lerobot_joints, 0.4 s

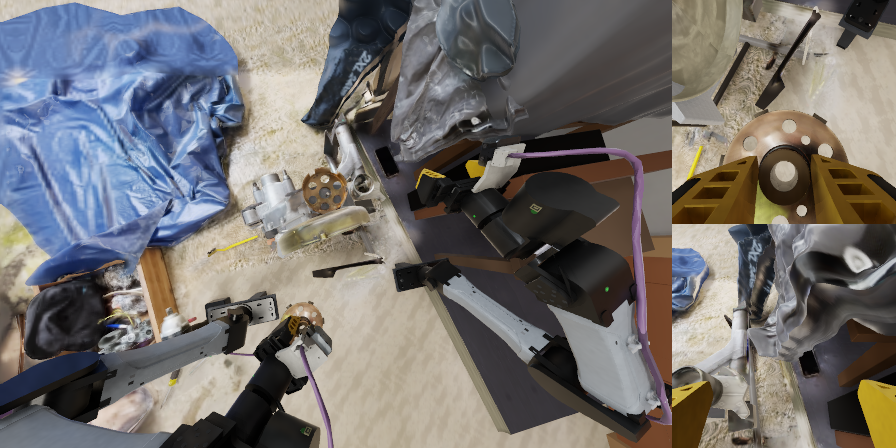R joints 23 53 65 -47 19 11, 275 -251 508, 84 1 -54, 2 -100 1, 93. L joints -107 58 68 -77 -24 -43, 7 99 433, 29 -45 -84, -85 -52 -2, 31. Camera 178 33 855, 8 -10 -99, -18 -98 9
{"right_j1.pos": 23.0, "right_j2.pos": 52.5, "right_j3.pos": 65.0, "right_j4.pos": -46.9, "right_j5.pos": 18.6, "right_j6.pos": 11.4, "right_grip.pos": 100, "left_j1.pos": -107.1, "left_j2.pos": 58.3, "left_j3.pos": 67.7, "left_j4.pos": -77.1, "left_j5.pos": -24.4, "left_j6.pos": -42.9, "left_grip.pos": 33}

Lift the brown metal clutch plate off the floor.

{"right_j1.pos": 23.0, "right_j2.pos": 52.5, "right_j3.pos": 65.0, "right_j4.pos": -46.9, "right_j5.pos": 18.6, "right_j6.pos": 11.4, "right_grip.pos": 100, "left_j1.pos": -118.3, "left_j2.pos": 57.7, "left_j3.pos": 53.8, "left_j4.pos": -64.6, "left_j5.pos": -34.4, "left_j6.pos": -58.1, "left_grip.pos": 0}
